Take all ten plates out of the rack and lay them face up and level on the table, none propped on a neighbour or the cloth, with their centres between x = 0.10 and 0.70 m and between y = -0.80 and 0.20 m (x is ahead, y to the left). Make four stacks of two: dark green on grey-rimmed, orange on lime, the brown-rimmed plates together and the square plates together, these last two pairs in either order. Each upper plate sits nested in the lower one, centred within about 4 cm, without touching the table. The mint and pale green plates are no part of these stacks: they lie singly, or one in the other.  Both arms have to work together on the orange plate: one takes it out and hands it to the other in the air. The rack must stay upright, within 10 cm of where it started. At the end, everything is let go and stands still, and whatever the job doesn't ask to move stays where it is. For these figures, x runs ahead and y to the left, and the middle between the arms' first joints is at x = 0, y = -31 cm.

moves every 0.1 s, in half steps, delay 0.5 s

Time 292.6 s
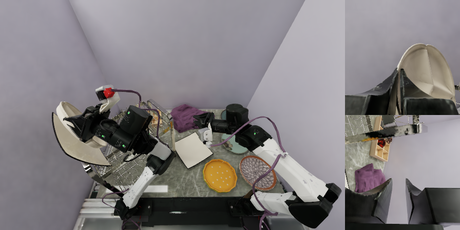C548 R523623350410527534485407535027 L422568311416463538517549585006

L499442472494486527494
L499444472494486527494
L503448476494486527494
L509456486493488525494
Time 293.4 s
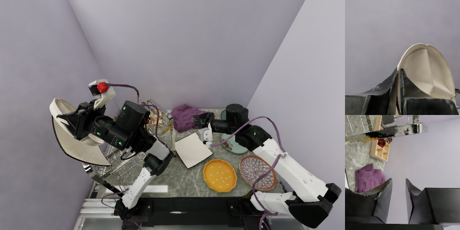C548 R523623350410528534485407535027 L420564308415461535515547587006

L508500509
L507504508
L502504506
L502506506
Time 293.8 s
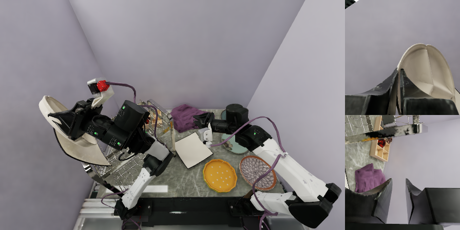C548 R523623350410528534485407535027 L421560307417455532507550586006

R491490487507494502517 L511508512505512496494
R482480473511488504517 L517512520509522495494
R461460443526474509512 L531520529519542486494
R442438415540460513500 L540528537526560478494
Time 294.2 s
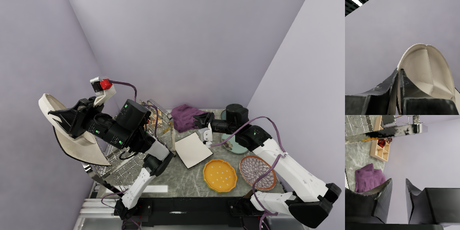C548 R523623350410528534485407535027 L422559307417454533506551586006

R417418381554442519500 L550534539532576467494
R409404362564432524500 L554542541534584460494
R407412374562438526500 L564546540532588454494
R407426393555446524500 L571548539528590449494
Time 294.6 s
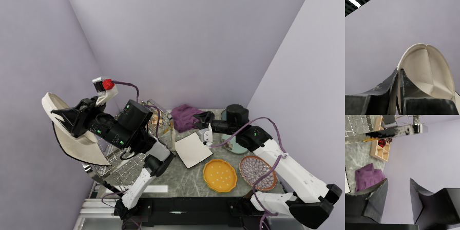C548 R523623348409527533484407532044 L424560309420454537512549586006

R420450432537464518500 L581544535522590449494
R426472464523478512500 L586544529519590446494
R450484488514490507500 L582542518514584446494
R469480495511494506500 L580542513509580447494
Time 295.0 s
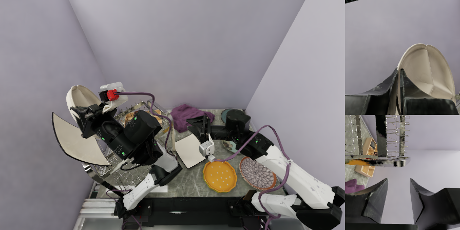C548 R511612330401513511487401504044 L434563314433455559549533581006

R486470499509498508500 L562536507503564455494
R490468498509498508500 L544534504500550460494
R492472499507500508500 L518528505498532467494
R492474499507500508500 L498526504498520470494
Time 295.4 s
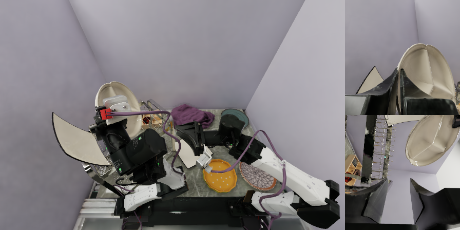C548 R500610321400508496492401490044 L449566318456458579583515554006

R492480499505500506500 L487524506496512471494
R492488499 L483524504496510471494
R494498502 L483524504496510471494
R497502503 L481522506496508471494
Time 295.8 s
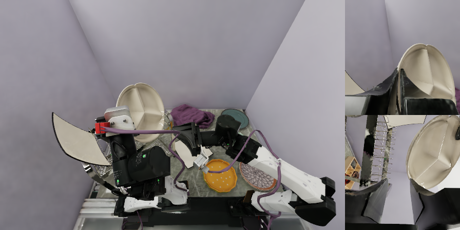C548 R499609321400507496494401488044 L460568318474459588595507531006

L481522503496508474494
L481518503497506479494
L483512502498504486494
L487504501501502492494
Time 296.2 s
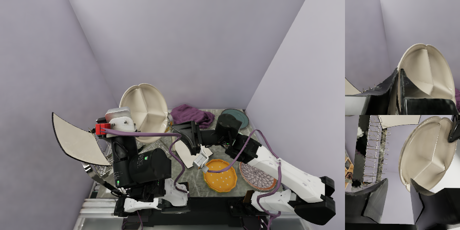C548 R498606321400504495497401486044 L461568318476460588595506529006

L492500499
L494496500
L494496500
L497496500
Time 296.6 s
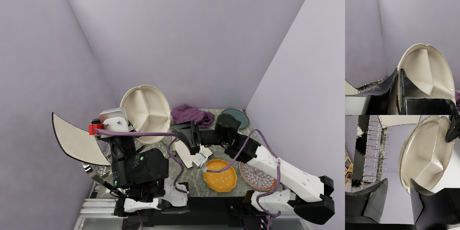C548 R498606321400504496497401486044 L460571318475464590597497526006

L497496500
R498496491497502497500 L497496500
R494490484495504494500 L499496498
R484490482492506494500 L499496498
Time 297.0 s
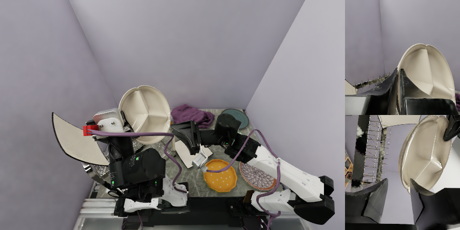C548 R498606321400504496497401486044 L459571318475464590597495525006

R477496486491508492500
R467516499489508491500
R460526509488508489500
R461526513491506492500
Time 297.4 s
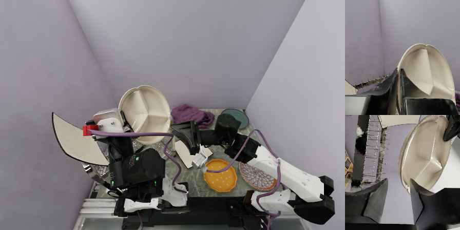C548 R498604320400504496497401486044 L459571318475464590597496525006

R462520512492506494500
R478514508493504495500
R490504506496504498500
R500502506496502498492
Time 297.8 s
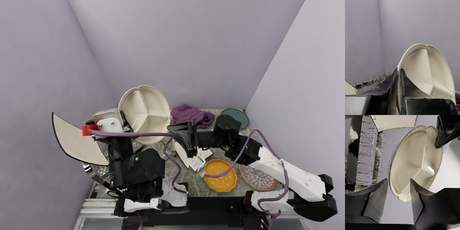C548 R493602316400505497496401486044 L459571318475464590597495525006

R503502503496502498492
R501504502496500498493
R501506502
R501506502
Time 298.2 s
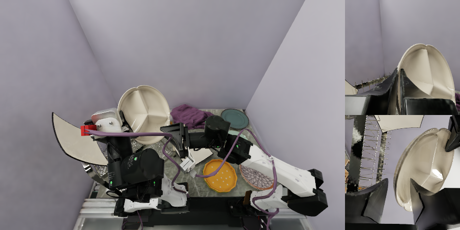C548 R488604317400507498493401488044 L458571318475464590597495525006

R501506502
R501504502497500500477
R501502502497500500477
R501500502498500501484
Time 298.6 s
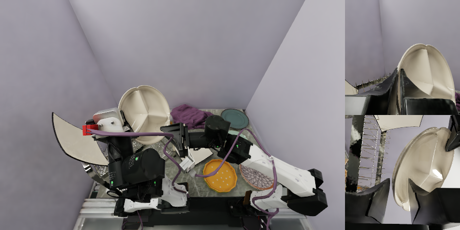C548 R488604317400507499493401488036 L459571318475464590597496525006

hold
hold
hold
hold
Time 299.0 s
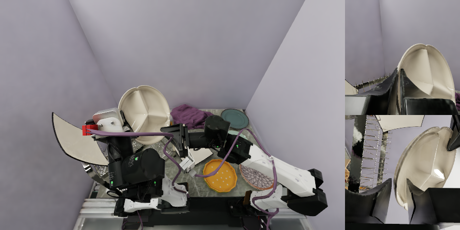C548 R489604317400508499492401489014 L459571318475464590597496525006

R500500500501500502487
R500500500501500502487
R500498500503500500491
R500500500503500500491
R500500500503500500491
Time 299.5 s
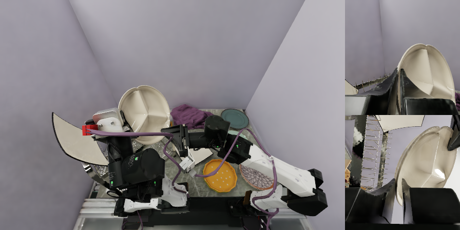C548 R489605317400508499492401490014 L459571318475464590597496525006

hold
hold
hold
hold
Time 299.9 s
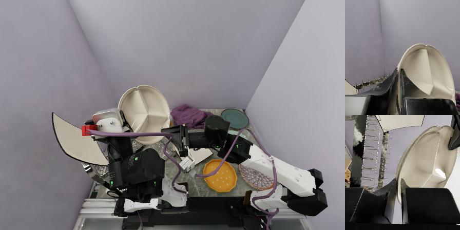C548 R489605318400508499492401491010 L459571318475464590597496525006

R507464496509500511491 L505506503496502501494
R515430493514502522491 L510512505493502504494
R521406490519502528491 L512516505490504504522
R528384486523502536491 L517520507488506505522
R528386486522500534491 L518520505487506506520
R527382482523498536491 L521526509483510504500
R525380483524498537491 L525526502483510504500
R527380482524498537492 L524524495483512504500
R525380480524498537492 L527520482483512504500
R525380480524498537492 L527518474483512504500
R525382480524498537492 L520518462483508502500
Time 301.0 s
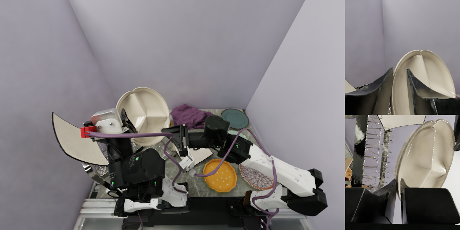C548 R489605318400509500491401491009 L458569318473461588596496527027

R525384483523498536492 L512520455482506500500
R535388488517504535492 L504524449482504497500
R543400494509510532492 L498526446482500497500
R562426510493522525492 L471548446482486492500
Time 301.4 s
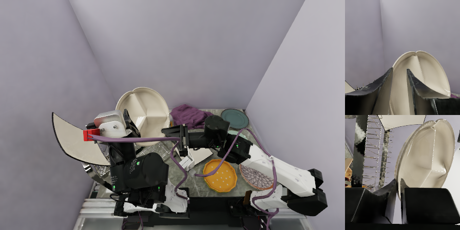C548 R489605318400509500491401491009 L463567314477459588597498525027

R572454528475534517492 L449566444482472489500
R583486552457548511492 L415606444477454480500
R591516572441560506492 L401630441472442477500
R593546586430566502492 L403648434463436476500
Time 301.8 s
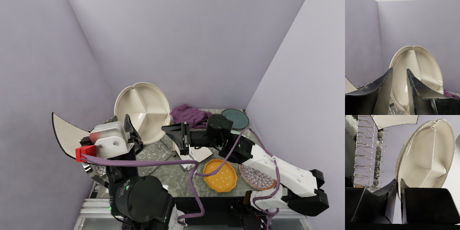C548 R491598317400501500499401487009 L465563304477458588597497524027

R591570593425570499492 L406652431458436476500
R586586595425570499492 L415626452459450483500
R584594594428570499492 L425606472461466486500
R581596586432570501492 L450564501472486495500
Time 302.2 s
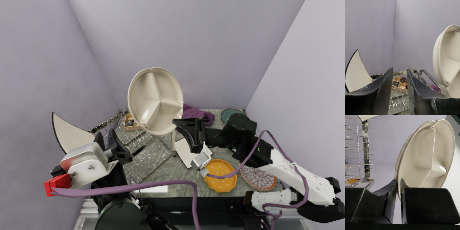C548 R504588318401492515507400496009 L452571294453465581588485545027

R581590581439568503492 L472530519481502503500
R581588575444570506492 L498508525489514509500
R583586574449570505492 L514496528493522514500
R588598580449576505492 L522490528496524514500
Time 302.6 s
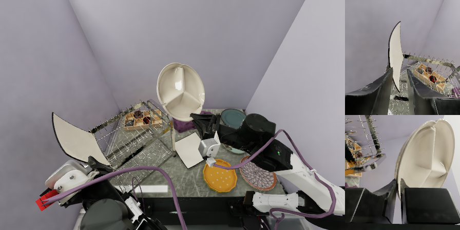C548 R518594328411501545511404524009 L433591285422489562563481576027

R589614584449582502492 L525488529496526514500
R590636591448588501492 L528488529498528513500
R590656594446592496492 L528488529498528513500
R594674593445594492492 L529490530498528513500
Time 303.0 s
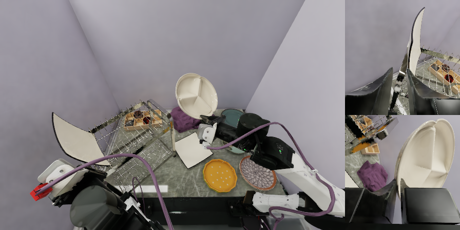C548 R529605338428517567521413545009 L426597284416497554554484583027

R602684589447596491492 L529494528498526510500
R612692583448598487492 L528496523498524507500
R621698575451600484492 L524496522500520503500
R629704566455600481492 L516500518500516500500
